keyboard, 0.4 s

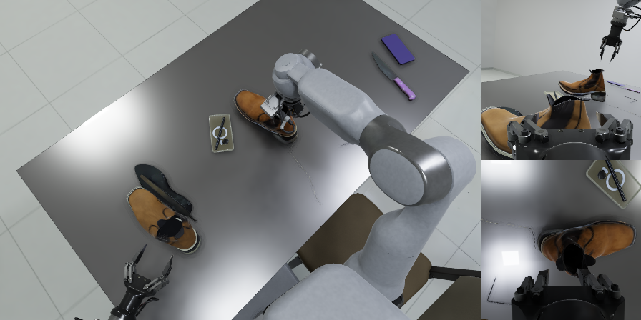R 150 882 552, 10 95 29, -71 -14 69, 44. L -234 960 127, 38 14 92, 92 -18 -35, 88. Camera 1104, 0 92 39, 100 0 0

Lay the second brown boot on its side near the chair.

R> a1 r6 s1 x1
